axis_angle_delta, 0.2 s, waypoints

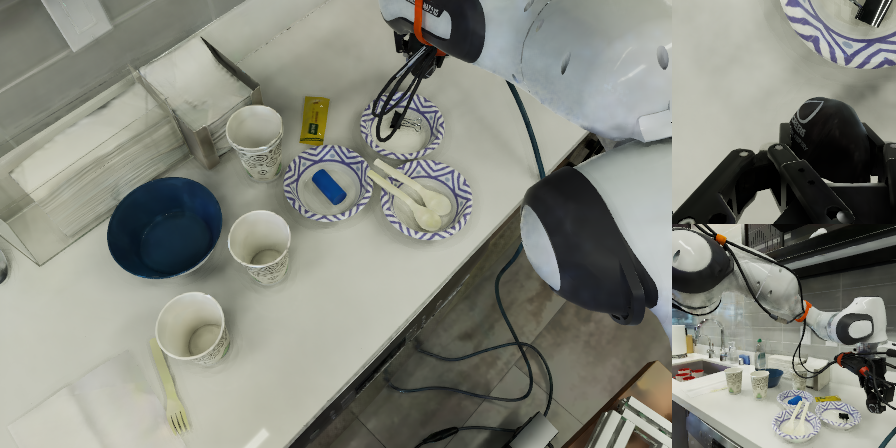R 721 -310 75, 15 -6 -99, 61 79 4, 47. Camera 277 239 759, 36 -28 -89, -62 -79 0

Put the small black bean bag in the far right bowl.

position: -1.8 0.6 0.5; rotation: 0.20 0.76 -0.62 2.2; gripper: 0.7
